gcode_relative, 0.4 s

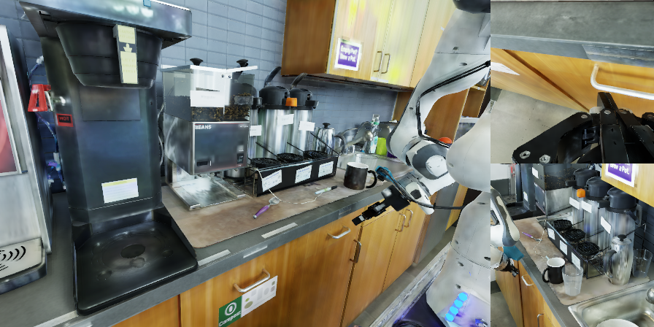R 304 -112 120, 54 44 -72, 28 -90 -34, 0. Camera -17 631 504, 75 -60 -27, -61 -79 5

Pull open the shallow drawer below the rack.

G91 G1 X0.1 Y0.3 Z-0.2 A0.0 B0.0 C0.3 S0.0
